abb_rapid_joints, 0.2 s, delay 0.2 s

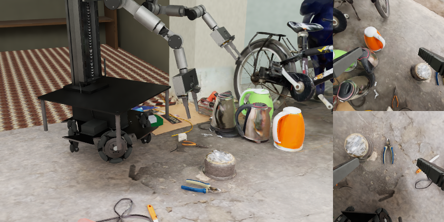R joints 143 -105 -97 1 -12 39 20, 559 -139 365, 26 1 -96, 7 -100 1, 92. L joints -80 -98 104 -99 24 51 -24, 577 357 513, 67 5 -74, 11 -99 4, 92. Torso joints 423. Base. Camera 1185 -1517 919, -45 82 -34, 88 48 0
T_ROB_R: MoveAbsJ [143.3,-105.4,-96.8,1.2,-11.7,39.3,20.1], vmax, fine, tool0;
T_ROB_R: g_MoveTo 92.0;
T_ROB_L: MoveAbsJ [-79.8,-97.9,103.9,-99.2,24.2,50.5,-24.2], vmax, fine, tool0;
T_ROB_L: g_MoveTo 92.0;
Set_torso [423.2];
Set_base [0.0,0.0,0.0];

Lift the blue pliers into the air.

T_ROB_R: MoveAbsJ [143.3,-105.5,-97.0,1.8,-11.6,39.0,20.2], vmax, fine, tool0;
T_ROB_L: MoveAbsJ [-81.0,-102.1,104.0,-100.5,27.0,56.7,-26.0], vmax, fine, tool0;
Set_torso [399.7];
